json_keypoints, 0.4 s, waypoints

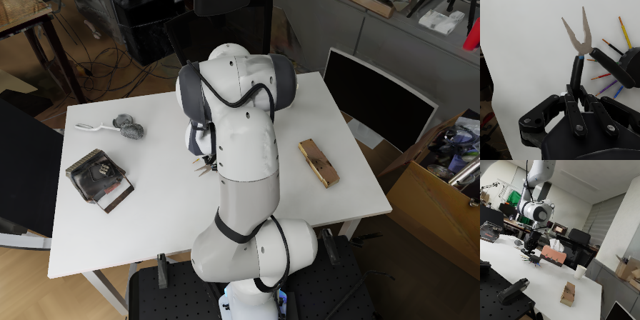R 482 36 91, -1 0 -100, 100 5 -1, 19. Camera -303 51 1146, 61 -4 -79, -7 -100 0
{"arm": {"points": [483.1, 36.7, 211.5, 462.3, 35.5, 91.7, 501.7, 37.4, 91.3]}}

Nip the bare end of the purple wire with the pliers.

{"arm": {"points": [462.6, -24.0, 202.3, 454.6, -17.0, 82.3, 469.0, -31.4, 82.3]}}
